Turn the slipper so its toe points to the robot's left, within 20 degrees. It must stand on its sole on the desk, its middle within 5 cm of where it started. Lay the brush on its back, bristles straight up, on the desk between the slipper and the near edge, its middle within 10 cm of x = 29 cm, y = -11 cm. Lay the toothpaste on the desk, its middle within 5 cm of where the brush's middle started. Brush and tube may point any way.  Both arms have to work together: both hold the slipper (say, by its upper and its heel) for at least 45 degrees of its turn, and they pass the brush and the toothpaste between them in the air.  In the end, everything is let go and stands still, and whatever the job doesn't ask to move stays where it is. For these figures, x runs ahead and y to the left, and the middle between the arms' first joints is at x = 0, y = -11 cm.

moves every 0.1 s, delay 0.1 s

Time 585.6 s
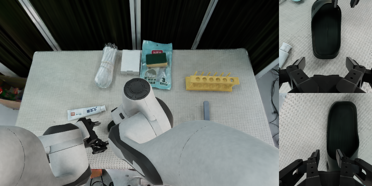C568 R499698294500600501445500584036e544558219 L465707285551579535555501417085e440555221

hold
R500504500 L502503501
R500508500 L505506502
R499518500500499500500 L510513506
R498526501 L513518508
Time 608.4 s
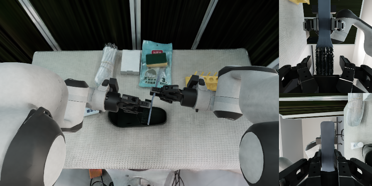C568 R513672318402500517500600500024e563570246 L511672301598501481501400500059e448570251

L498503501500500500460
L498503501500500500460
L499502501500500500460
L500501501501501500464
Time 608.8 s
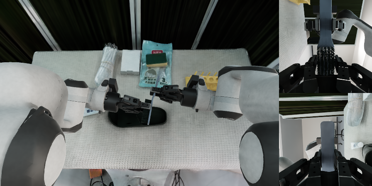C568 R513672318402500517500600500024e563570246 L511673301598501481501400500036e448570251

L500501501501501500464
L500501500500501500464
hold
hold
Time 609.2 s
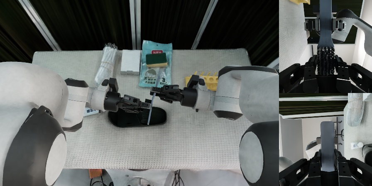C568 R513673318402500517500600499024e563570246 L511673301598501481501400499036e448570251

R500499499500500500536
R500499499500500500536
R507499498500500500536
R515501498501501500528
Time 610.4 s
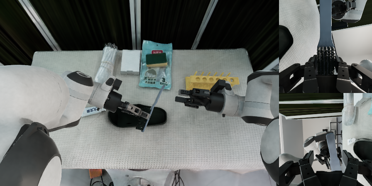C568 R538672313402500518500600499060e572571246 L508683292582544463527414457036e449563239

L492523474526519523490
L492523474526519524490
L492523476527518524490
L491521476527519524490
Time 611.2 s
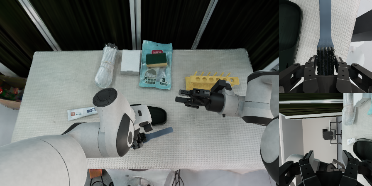C568 R538672313402500518500600500060e572571246 L502701273519598490520486403036e449555217

L493526492513509511490
L496531495509505507490
L500531500504502503490
L502528502
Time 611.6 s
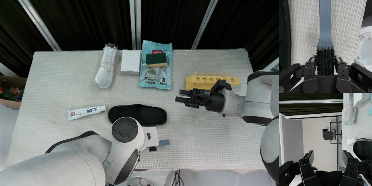C568 R538672313402500518500600500060e572571246 L499713270506600502511501401036e455557221

L501518502
L501511502
L500504501
L500504501
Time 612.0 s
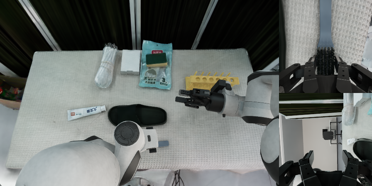C568 R538672313402500518500600500060e572571246 L500717270507600502512501401036e460560226

L500504501
L500504501
L500504501
L500504501
L500504501
L500504501
L500504501
L500504501
L500504501
L500504501
L500504501
L500503501500500500527
L500503501500500500527
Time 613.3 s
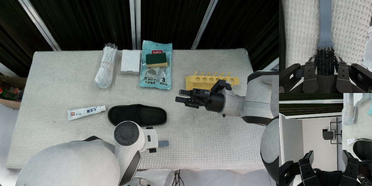C568 R538672313402500518500600500060e572571246 L500717270507600502512501401036e460560226

L500500501500500500527
L501494501501500500519
L501478500500500500509
L499465498
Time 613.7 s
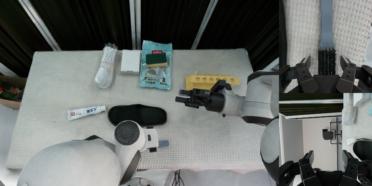C568 R538672313402500518500600500060e572571246 L500713271507600502512501401062e456558222

L497460499
L495466500
L486484506500500499500
L478494513
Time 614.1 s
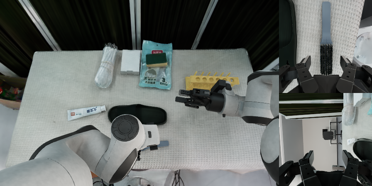C568 R538672313402500518500600500060e572571246 L497702273508600501512501401062e447554214

L460502522501499497500
L453502529501498496500
L445503534501498495500
L443504536501499495500
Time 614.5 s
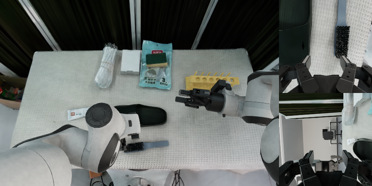C568 R538672313402500518500600500060e572571246 L479703283512599503514501401062e444554216

L443505537501499494500
L443505537500499494500
L444504537500499494500
L445503538500499495500
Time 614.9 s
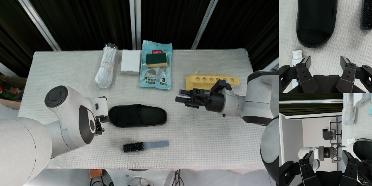C568 R538672313402500518500600500060e572571246 L452705301520598505517501401062e443556226

L454504531501499495500
L462503526500500496500
L477502516500500497500
L485501511
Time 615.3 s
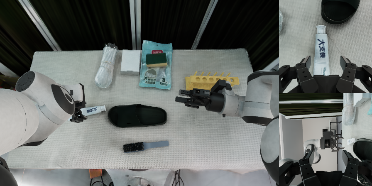C568 R538672313402500518500600500060e572571246 L438706311524597505518500402062e442559233

L496500504
hold
hold
hold
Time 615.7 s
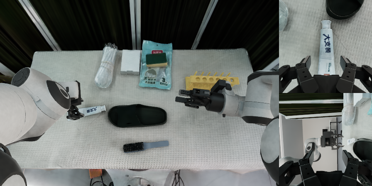C568 R538672313402500518500600500060e572571246 L437707312525597505518500402062e443560236

hold
L501502499
L502505499
L502513498
L502520499501499500500
L500523501
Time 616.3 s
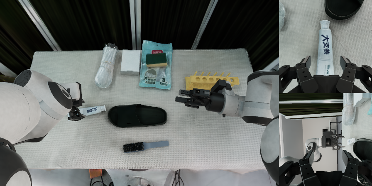C568 R538672313402500518500600500060e572571246 L438711311525597505518500402062e444562239

L500522501
L499515502
L499509502
L500503501
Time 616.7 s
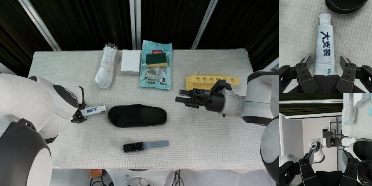C568 R538672313402500518500600500060e572571246 L438718311525597506519501402062e446565244

hold
hold
hold
hold
hold
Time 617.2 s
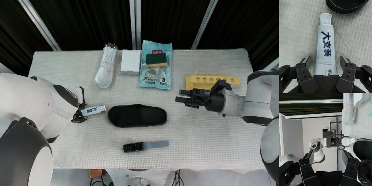C568 R538672313402500518500600500060e572571246 L438718311525597506519501402062e446565245

hold
L500500500500500500460
L499499500500500500460
R499500500498501499500 L500499500500500500460
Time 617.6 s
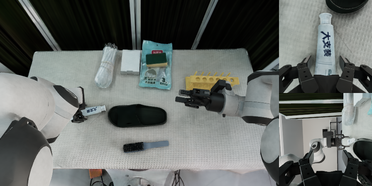C568 R538672313402500518500600500060e572571245 L438718311525597506519501402048e446565245

R498499500496502498500 L500499500500500500460
R495497499490505494500 L500494500500500500461
R492495498484508491500 L500489500500500500462
R488492497477511486500 L501474500500500500462
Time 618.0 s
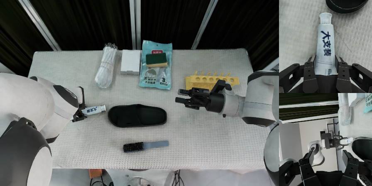C568 R537672313403510523507599485060e570566237 L437716311525597506519502402038e445564242

R486491496473513484500 L502463499499500499462
R485491496471515483500 L510461497
R486491495471515483500 L517467496499501499490
R488494495472513484500 L531478496500502499490
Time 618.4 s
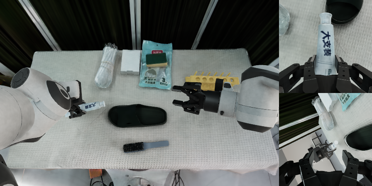C568 R532669312415543530521580444060e566555216 L441702311526596506518501402038e441558231

R488493496473512485500 L539483497
R489494496473512485500 L545484496500502498490
R490494495474512485500 L548482495500503499490
R491492496475512486500 L551480496500502498490
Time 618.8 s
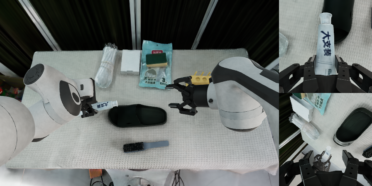C568 R527666310431569521522548415060e564553203 L459695310528596505514501401038e441555223

R491493495475512485500 L551480496500502498490
R492494496476511486500 L552481496500502498490
R492493496477511487500 L554480496500502498490
R493499497482508490500 L554479496500503498490
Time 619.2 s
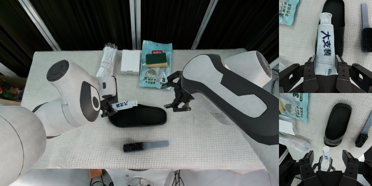C568 R523664308448585504513513402060e562553202 L482687308531595505511501401038e442554218

R492505498487506492500 L552480496500503498490
R488518498493504496500 L539484497
R486524499497501499500 L529488498500501499490
R486529500 L513494499
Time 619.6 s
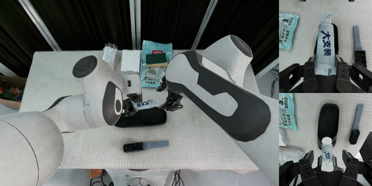C568 R518669307454589496509500400060e559553208 L499681306533594504507502400038e443554216

R486528500 L505497500
R489519500
R493512499
R498503500
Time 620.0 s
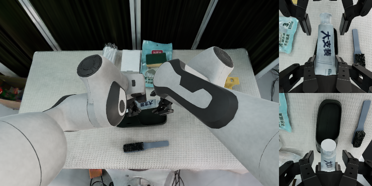C568 R514678307454589496509500400060e557555214 L501680306533594504507502400038e444554216

hold
hold
hold
hold
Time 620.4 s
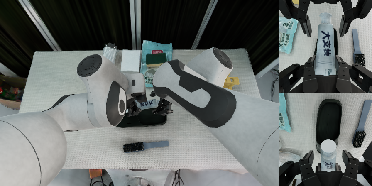C568 R514678307454589496509500400060e557555214 L501680306534594504507501400038e444554216

hold
hold
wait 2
R499499500500501500460
R498498500500501500460
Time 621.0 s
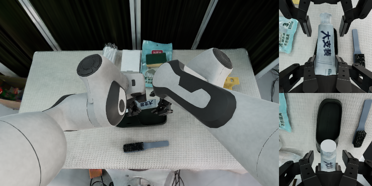C568 R514678307454589496508500400052e557555214 L501680306534594504507501400038e444554216

R498499500500500499460
R499500500500500499460
R500500500500500500462
R501500500500500500471
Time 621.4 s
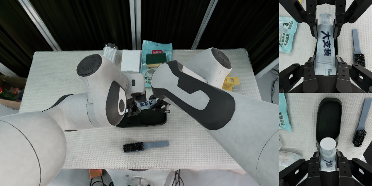C568 R513678307454589496508500400027e557555213 L500680306533594504507501400038e444554216

R501501500500500500473
R501501501500500500473
R500501501500500500473
R500500501 L500499499500500499527
L500498499500500499527
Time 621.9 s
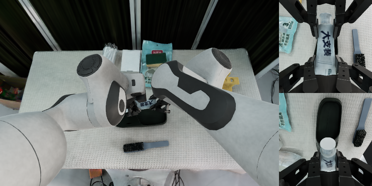C568 R513678307454589496508500400027e557555213 L501680306534594504507501400041e443554216

L496494499500500500527
L492492500500500500519
R500499500 L480483500499500501510
R502500499 L472474499
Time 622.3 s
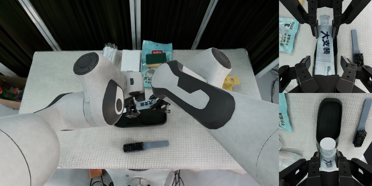C568 R513678307454589496508500400027e557555214 L498676306534594504507501400065e440553212

R512503498 L466466498
R521505496499499501490 L467466497
R538509494499498502490 L475477498
R548510493500498502490 L483486499
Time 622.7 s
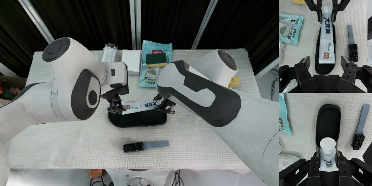C568 R522680306453588495509499400027e559555214 L485662306534594503507501400065e432553203

R559514492500498502490 L493496500
R563515490499497502490 L498500500
R565516491499497503490
R565516492499498503490
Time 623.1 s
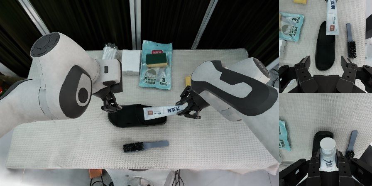C568 R548687303451587494512499401027e564555217 L484660306534594503507501400065e431553201

R563516493499498503490
R564516493499497502490
R561517493500497502490
R558518493499497503490
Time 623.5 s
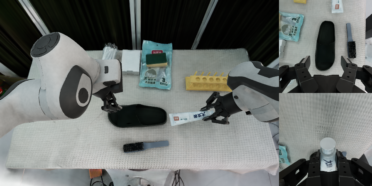C568 R575694299449585492515499401027e570559225 L484661306534594503507501400065e431553201

R544522495499498502490
R534526497499498502490
R516531499
R507533500
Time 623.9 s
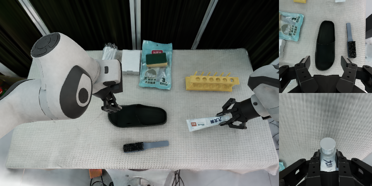C568 R590704297446584489517498401027e575564235 L484661306534594503507501400065e431553201

R502530502
R500525501
R500515502
R500509501
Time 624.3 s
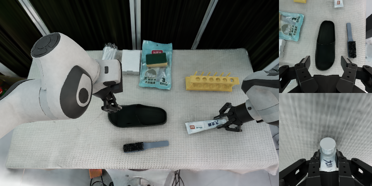C568 R590716297446584489517498402027e578570243 L484661306534594503507501400065e431553201

R500503501
hold
hold
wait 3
R500500500500500500540
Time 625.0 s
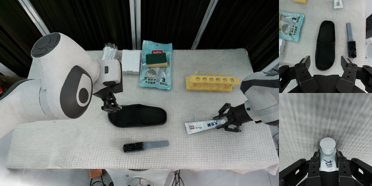C568 R590716297446584490517499401027e578570244 L484661306534594503507501400065e431553201

R500499500500500500540
R500498500500500500540
R500498500500500500534
R500490499500500500525
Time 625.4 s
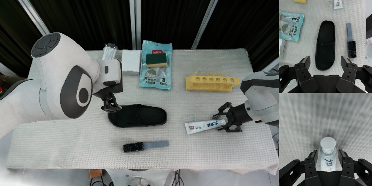C568 R590716297446584490517499401053e578569242 L484661306534594503507501400065e431553201

R500482499500500500516
R500465498500500499508
R500456498
R500455497
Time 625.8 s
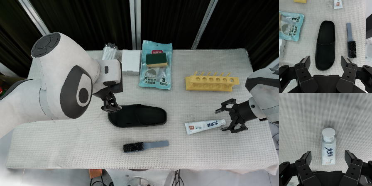C568 R590701298447584491517500401070e576564234 L484661306534594503507501400065e431553201

R500460497
R501475497
R500485498
R500496498
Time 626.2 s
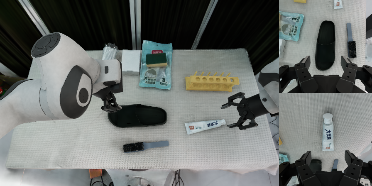C568 R590691297447584490517500401070e574560227 L484661306534594503507501400065e431553201

hold
hold
hold
hold
hold
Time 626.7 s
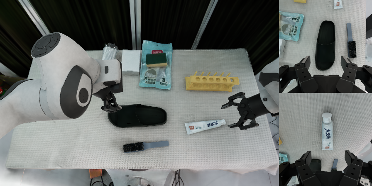C568 R590691297447584490517499401070e574560226 L484661306534594503507501400065e431553201

hold
hold
hold
hold
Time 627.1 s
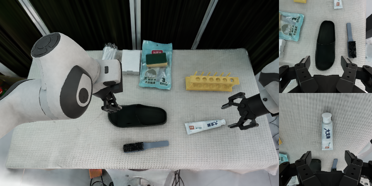C568 R590691297447584490517499401070e574559226 L484661306534594503507501400065e431553201

hold
hold
hold
hold
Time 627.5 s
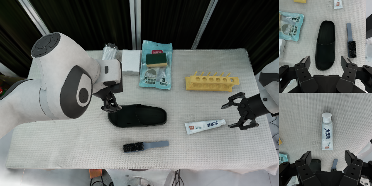C568 R590691297447584490517499401070e574559226 L484661306534594503507501400065e431553201

hold
hold
hold
hold
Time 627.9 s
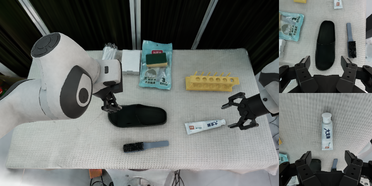C568 R590691297447584490517499401070e574559226 L484661306534594503507501400065e431553201

done
